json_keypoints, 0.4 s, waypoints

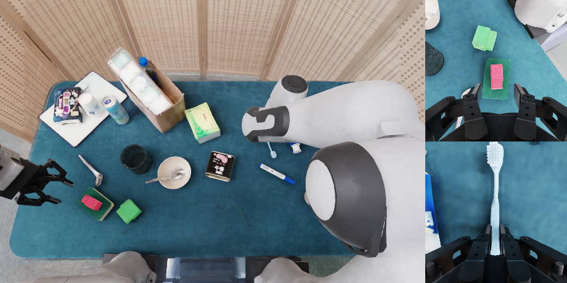R 519 -212 22, 0 0 -100, -28 96 0, 10. L 238 442 154, -21 -41 -89, -89 45 1, 46. Camera 151 -4 855, 36 0 -93, 4 -100 2
{"right": {"points": [518.9, -212.5, 142.1, 523.4, -226.4, 22.1, 515.2, -197.7, 22.1]}, "left": {"points": [263.4, 491.4, 259.8, 208.5, 456.4, 153.7, 267.1, 427.0, 153.3]}}

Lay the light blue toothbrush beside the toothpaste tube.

{"right": {"points": [517.7, -212.7, 144.0, 521.1, -223.3, 23.9, 514.8, -201.3, 24.0]}, "left": {"points": [263.3, 491.4, 259.8, 208.4, 456.4, 153.8, 267.0, 427.0, 153.4]}}
